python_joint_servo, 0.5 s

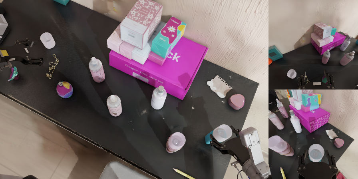R joints -4 38 4 -121 13 49 50, 420 -155 137, 52 63 -58, 76 -65 -1, 70. L joints 42 60 -62 -90 -32 32 -72, 367 535 229, 70 -39 -60, -48 -88 0, 70. Camera 120 31 1030, 32 17 -93, 46 -89 0
right.servo_j([-0.071, 0.658, 0.076, -2.109, 0.233, 0.850, 0.871])
right.gripper.move(0.070)
left.servo_j([0.725, 1.055, -1.088, -1.565, -0.559, 0.555, -1.254])
left.gripper.move(0.070)

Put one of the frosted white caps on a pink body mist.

right.servo_j([-0.074, 0.661, 0.074, -2.116, 0.231, 0.845, 0.863])
right.gripper.move(0.029)
